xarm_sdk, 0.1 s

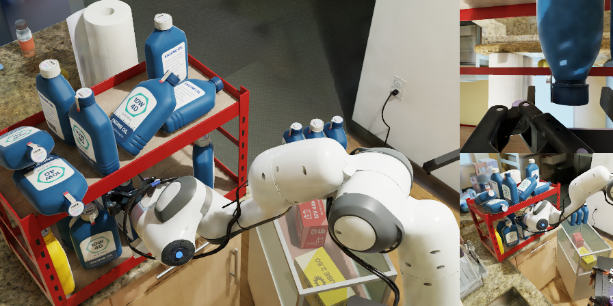R 767 -188 225, 71 -62 -34, 66 75 0, 70. Camera 198 617 1315, 24 -65 -72, -94 -35 0
arm.set_servo_cartesian([766.7, -187.7, 224.6, -179.6, 70.4, 139.2])
arm.set_gripper_position(676)

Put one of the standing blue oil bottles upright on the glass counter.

arm.set_servo_cartesian([772.9, -190.9, 221.3, -180.0, 69.4, 140.0])
arm.set_gripper_position(674)
